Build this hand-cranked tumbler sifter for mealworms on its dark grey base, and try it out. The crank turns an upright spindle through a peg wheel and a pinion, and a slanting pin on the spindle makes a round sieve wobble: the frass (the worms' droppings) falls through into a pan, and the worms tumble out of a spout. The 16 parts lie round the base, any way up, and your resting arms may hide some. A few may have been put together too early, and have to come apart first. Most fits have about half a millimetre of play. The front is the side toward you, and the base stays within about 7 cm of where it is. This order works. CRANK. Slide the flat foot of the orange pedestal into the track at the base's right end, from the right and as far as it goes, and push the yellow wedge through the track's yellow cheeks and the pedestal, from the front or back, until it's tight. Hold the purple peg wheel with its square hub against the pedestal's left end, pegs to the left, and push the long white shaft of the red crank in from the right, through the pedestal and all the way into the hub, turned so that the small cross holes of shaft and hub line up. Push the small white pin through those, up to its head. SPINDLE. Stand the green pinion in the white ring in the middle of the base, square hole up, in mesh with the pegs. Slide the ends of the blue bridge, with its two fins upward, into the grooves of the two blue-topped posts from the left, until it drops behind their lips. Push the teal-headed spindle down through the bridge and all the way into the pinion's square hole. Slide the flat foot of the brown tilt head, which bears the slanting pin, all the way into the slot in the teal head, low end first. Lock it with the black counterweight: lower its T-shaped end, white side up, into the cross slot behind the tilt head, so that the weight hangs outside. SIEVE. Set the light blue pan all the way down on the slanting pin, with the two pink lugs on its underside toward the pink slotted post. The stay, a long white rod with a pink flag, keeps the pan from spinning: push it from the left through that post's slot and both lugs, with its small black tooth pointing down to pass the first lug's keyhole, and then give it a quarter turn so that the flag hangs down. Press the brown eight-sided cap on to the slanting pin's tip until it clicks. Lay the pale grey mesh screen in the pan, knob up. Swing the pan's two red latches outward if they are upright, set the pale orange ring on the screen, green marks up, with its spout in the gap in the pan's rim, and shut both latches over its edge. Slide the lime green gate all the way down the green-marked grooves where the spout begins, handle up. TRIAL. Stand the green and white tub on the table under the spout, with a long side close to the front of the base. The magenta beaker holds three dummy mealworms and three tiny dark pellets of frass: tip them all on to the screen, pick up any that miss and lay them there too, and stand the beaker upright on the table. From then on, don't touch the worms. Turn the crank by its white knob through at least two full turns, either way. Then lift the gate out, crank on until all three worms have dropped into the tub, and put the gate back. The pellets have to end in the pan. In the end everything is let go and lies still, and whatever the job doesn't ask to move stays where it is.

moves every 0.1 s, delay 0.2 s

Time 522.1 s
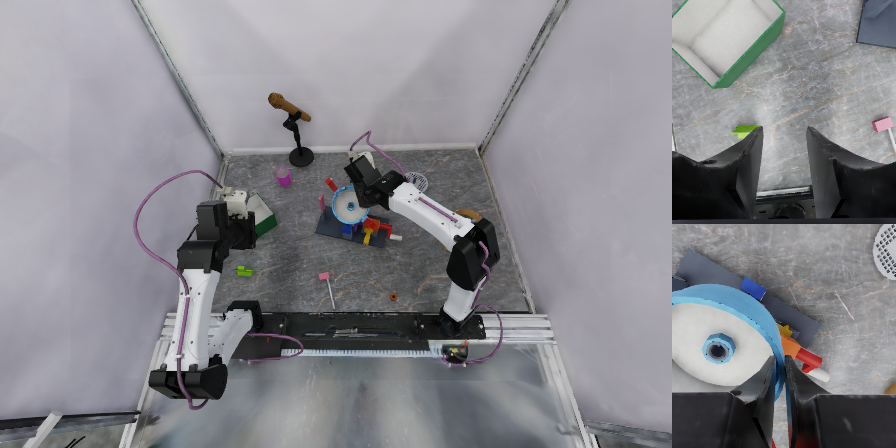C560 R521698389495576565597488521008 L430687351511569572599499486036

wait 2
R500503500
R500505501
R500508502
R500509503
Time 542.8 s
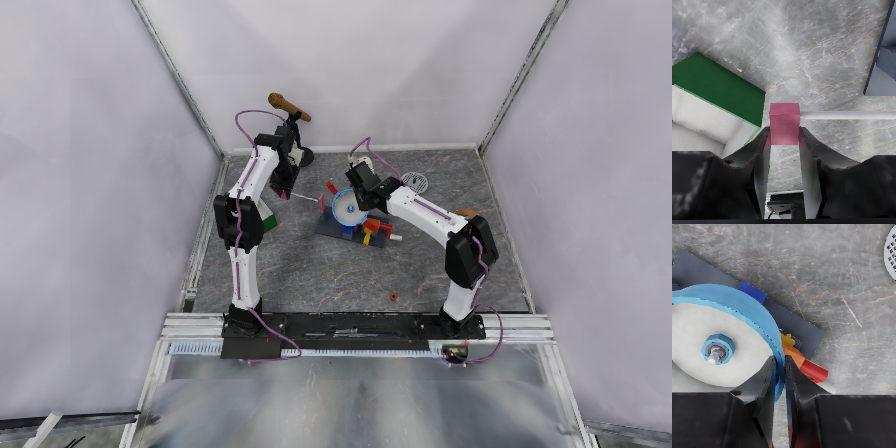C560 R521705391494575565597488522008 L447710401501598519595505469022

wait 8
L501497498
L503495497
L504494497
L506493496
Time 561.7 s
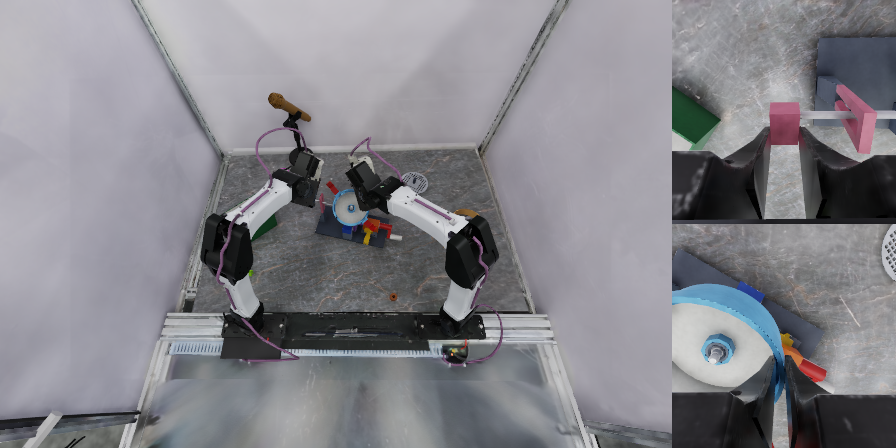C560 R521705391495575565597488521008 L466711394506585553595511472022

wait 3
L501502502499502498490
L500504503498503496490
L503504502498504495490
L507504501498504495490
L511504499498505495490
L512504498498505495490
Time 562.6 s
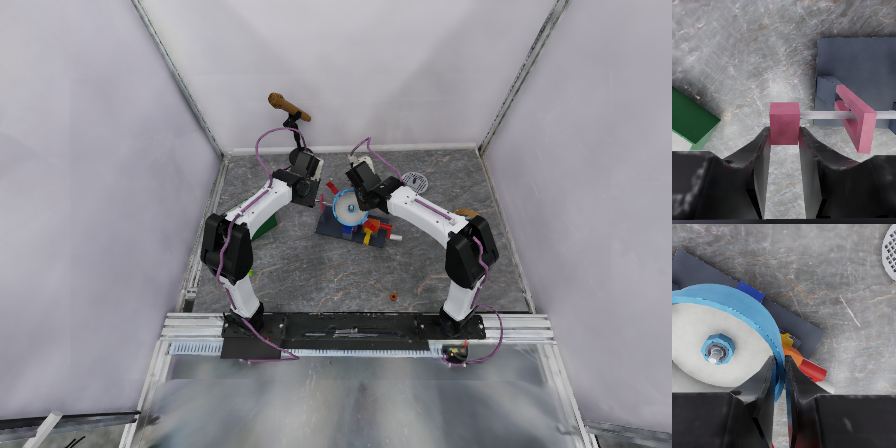C560 R521705391495575565597488521008 L466711394507585553595510471022

L515504497498505494490
L517504497498505494490
L516505497498505494490
L516506497498505494490
L516506498498505494490
L515506500498505494490
L516505500498505494490
L516504500498505494490
L516503500498505494490
L517502499498505494490
L517502498498505494490
L517501497498505494490
L516502496498505494490
L516503495498505494490
L516504496498505494490
L515505496498505494490
L515506497498505494490
L515506498498505494490
L515506498498505494490
L515505499498505494490
L515504498498505494490
L515504498498505494490
L518504497498504495490
L520504496499502497490
L520504497499502497490
L519504497499502497490
L519505497498503496490
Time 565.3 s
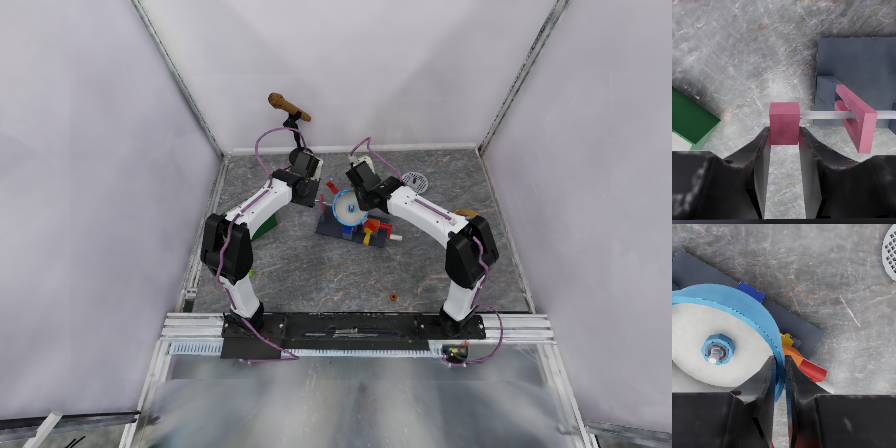C560 R521705391495575565597488521008 L466711394506585553595511472022

L519505497498503495490
L519505497498503495490
L519505497498503495490
L519505497498503495490
L519505497498503495490
L516505498499503495490
L513504499501503495490
L510504500502503495490
L508504500503502495490
L505503501504502495490
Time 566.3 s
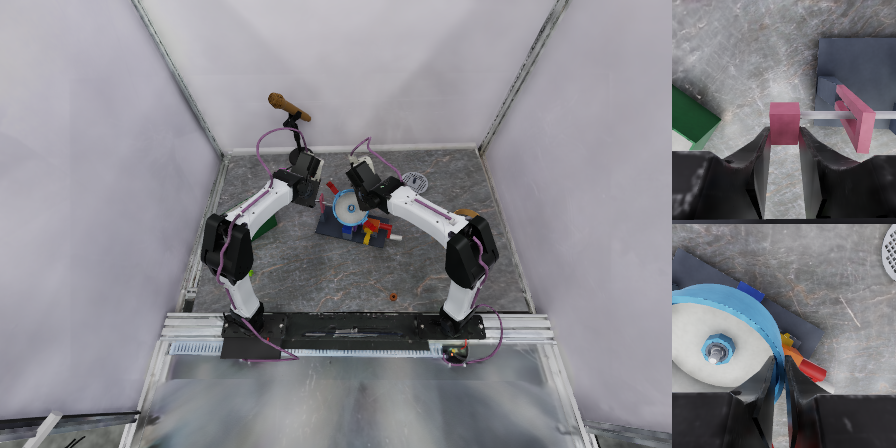C560 R521705391495575565597488521008 L466711394506584554595511472022

L502503502504502496490
L500502502504502496490
L500503503506503494490
L500504504509504492490
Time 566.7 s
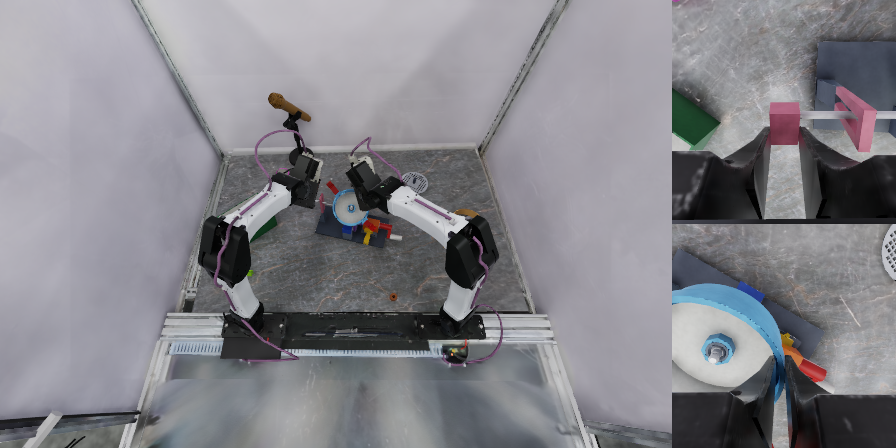C560 R521705391495575565597488521008 L466712394507582556595511472022

L500503504508504493490
L500502504505504496490
L500501504502504498490
L500501504502504499490
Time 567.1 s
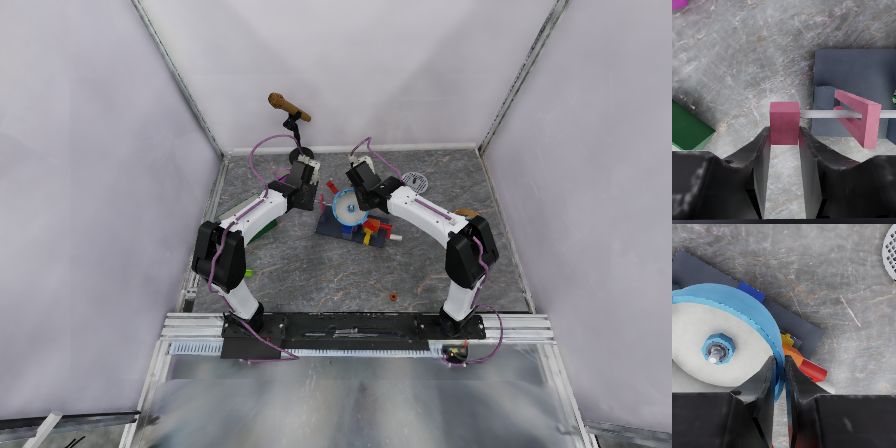C560 R521705391495575565597488521008 L466712394512578562596507473022

L501501504502503499490
L501501504502503499490
L504500502501504498490
L506500501501504498490
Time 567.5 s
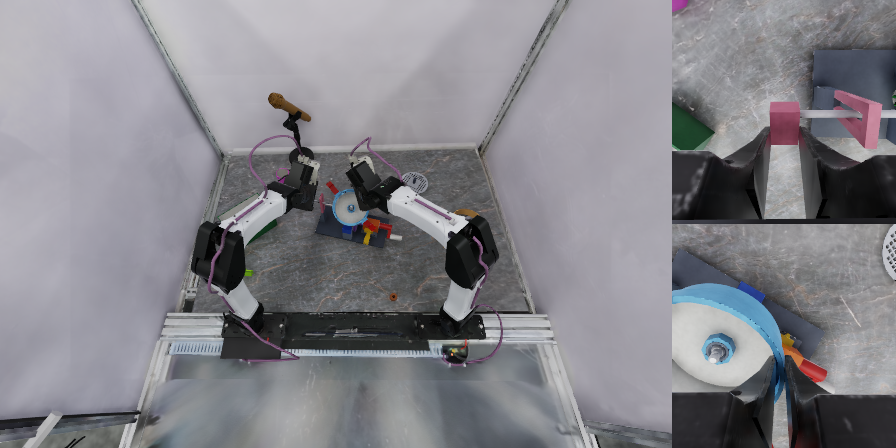C560 R521705391495575565597488521009 L466713394513578562596507472022

L509500500501503498490
L511499498500503498490
L513500497500504497490
L516500496500504497490
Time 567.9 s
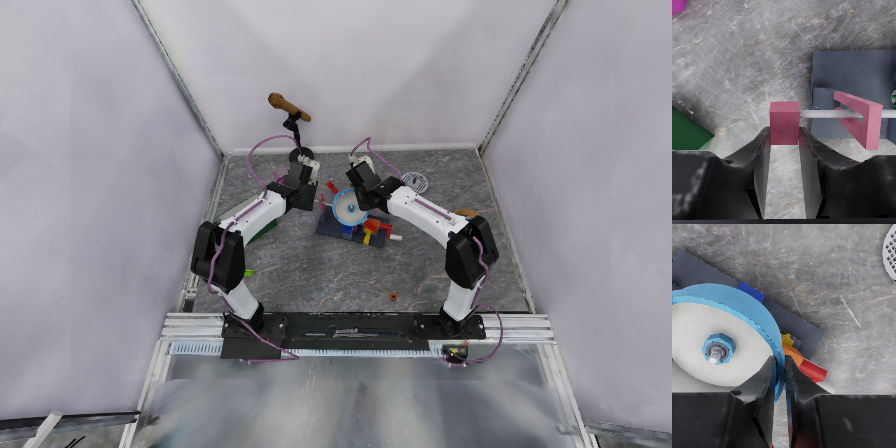C560 R521705391494575565597488522009 L466713394514577562595506470022

L517500496500505496490
L518500496499505496490
L519500496500505496490
L521500495499505497490
L523500494499505497490
L525500494499505496490
L526500493499505497490
L528500493499505496490
L530501492499505496490
L530501492499505496490
L530501492499505495490
L527502493499504496490
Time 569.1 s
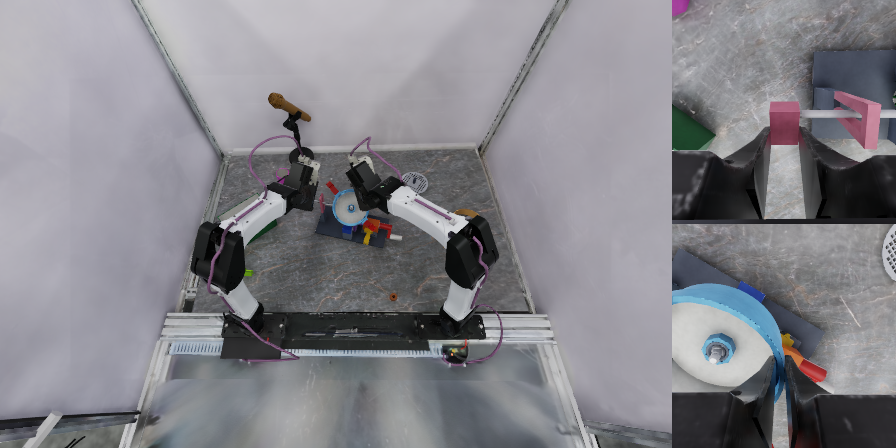C560 R521705391494575565597488522009 L466713394513577563595508471022

L524502495499503496490
L521502496499503496490
L519503497499502497490
L516502498499501497490
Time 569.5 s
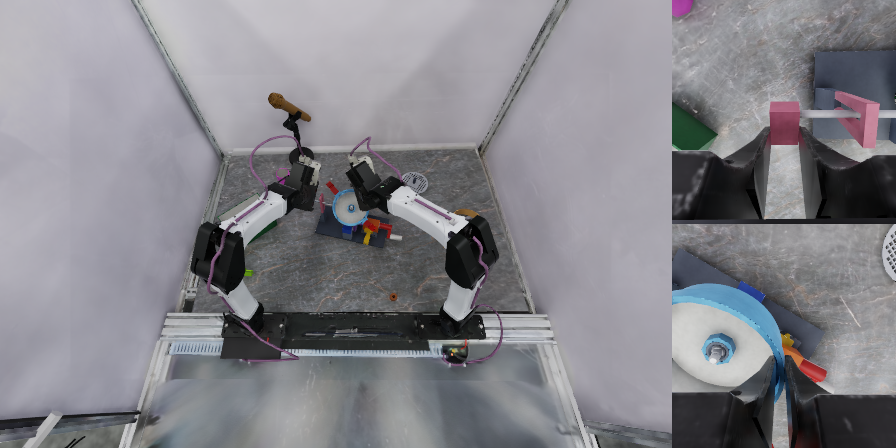C560 R521705391494575565597488522009 L466712394512577563595509471022

L517502497
L517502497499501497490
L517502497499501497490
L517502497499501497490
L517503497499501497490
L517503497499501497490
L517502497499501497490
L517502497499501497490
L514502498497501498490
L511501499495501499490
L509501499493501499490
L506500500491501500490
L503500501490501500490
L501500501489501500490
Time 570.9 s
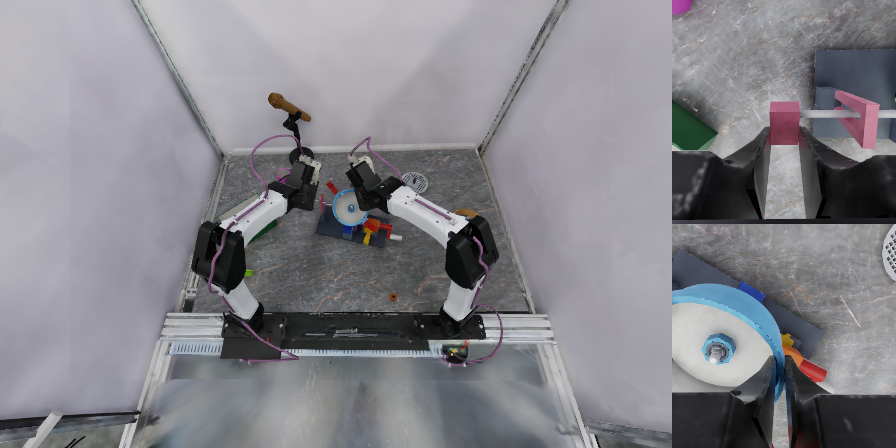C560 R521705391494575565597488522009 L466712394511578562595509471022

L501501501491501499490
L501500500493500499490
L502500499495500499490
L502500499496500500490
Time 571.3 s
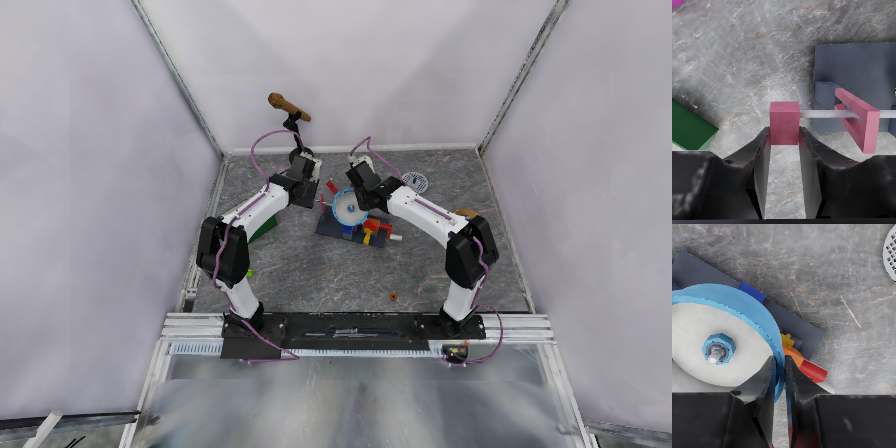C560 R521705391494575565597489522009 L466712395512582556595508469022

L502500500496500500490
L502500500497500500490
L502501500497500499490
L505501499
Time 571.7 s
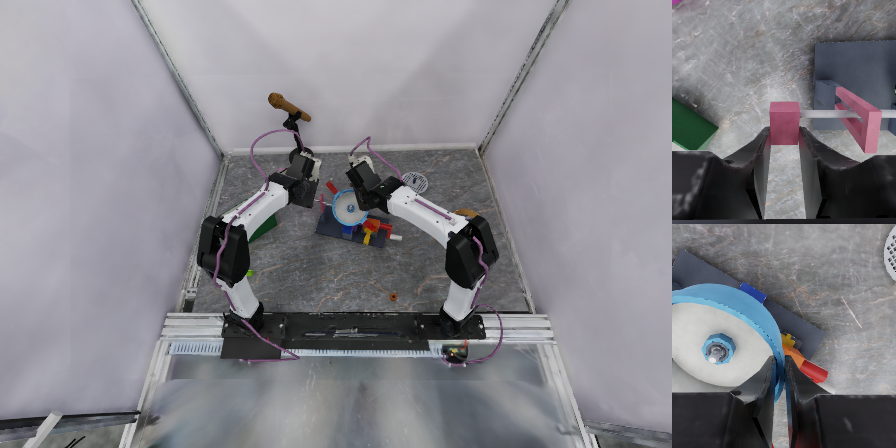C560 R521705391494575565597489522009 L466712395511583555595507469022

L507501498
L510500497499501498490
L510500497
L512500496499502497490
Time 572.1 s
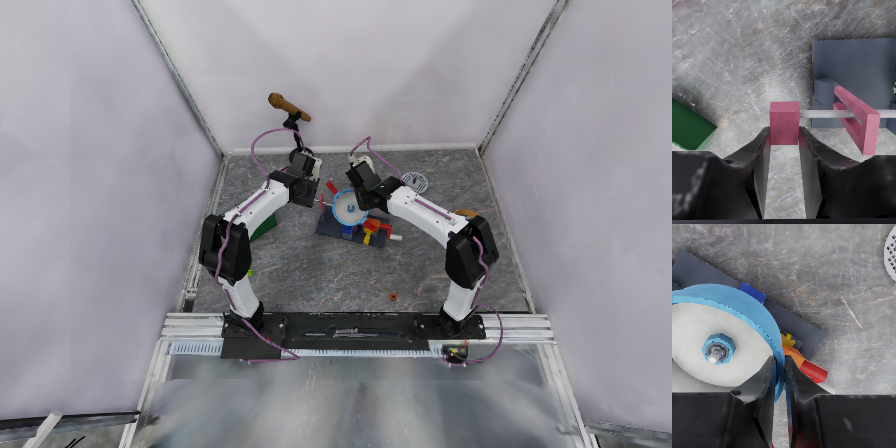C560 R521705391494575565597489522009 L466712395512584553595506469022

L515500495499502497490
L514500495499502497490
L514499495500502497490
L513499496
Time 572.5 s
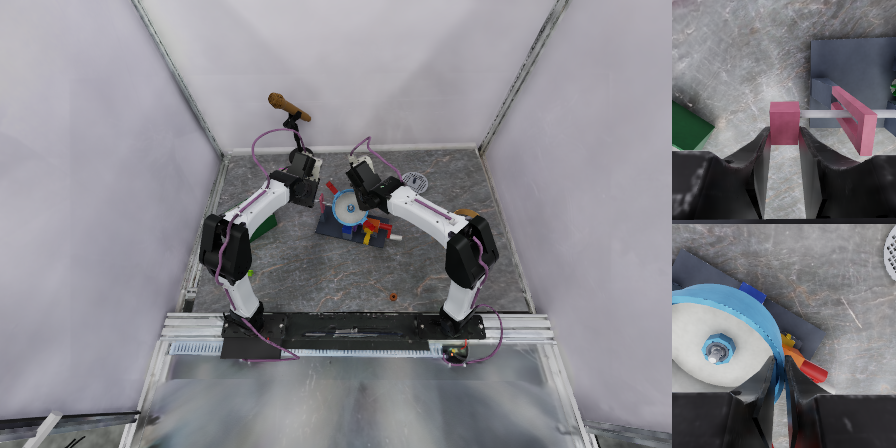C560 R521705391494575565597489522009 L467712394513584552595505468022

L514499495
L516499495
L517499494
L518499494
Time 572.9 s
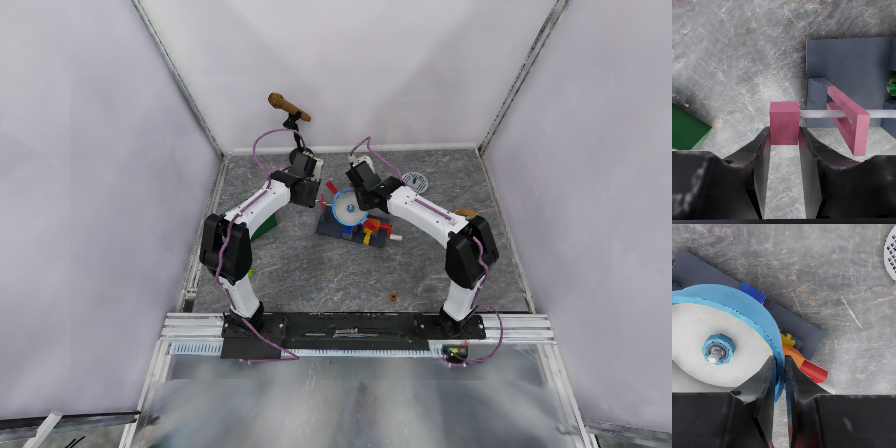C560 R521705391494575565597489522009 L468713394513584552595505468022

L518499494
L519499494
L519499494
L518499494
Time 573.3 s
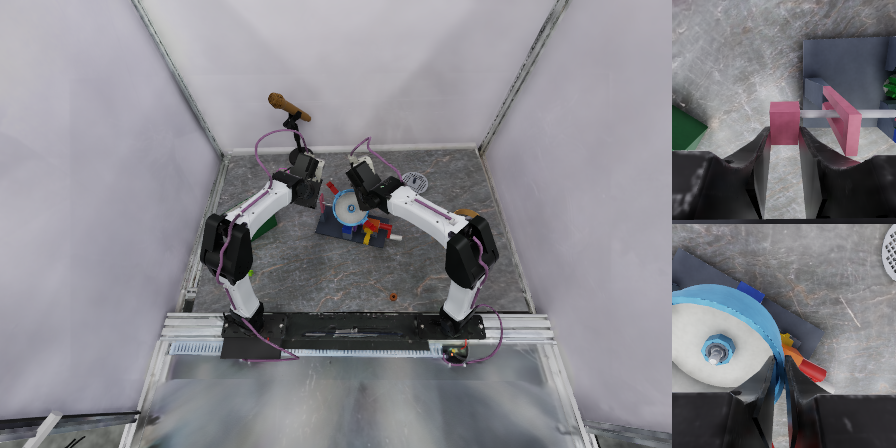C560 R521705391495575565597488522008 L469713394513584552595505469022

L510499497500501499490
L506499498500500500490
L504498499501499500490
L501498500501498501490
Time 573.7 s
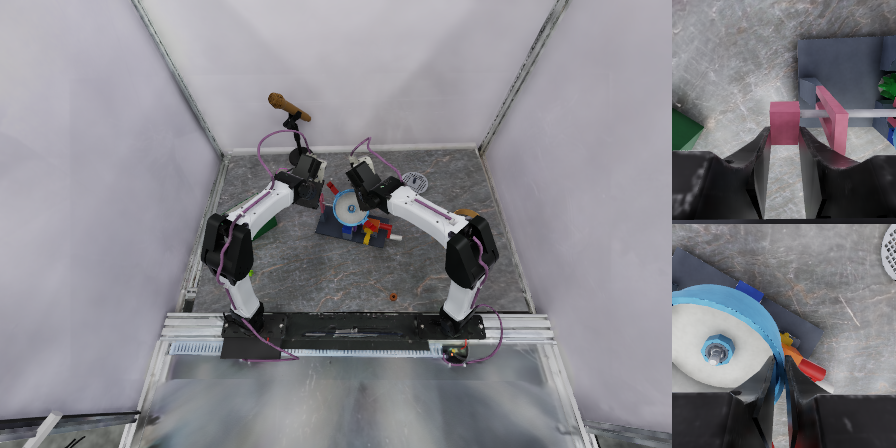C560 R521705391495576565597488521009 L471713393513584552595505468022

hold
L501498500
hold
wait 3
L502499500
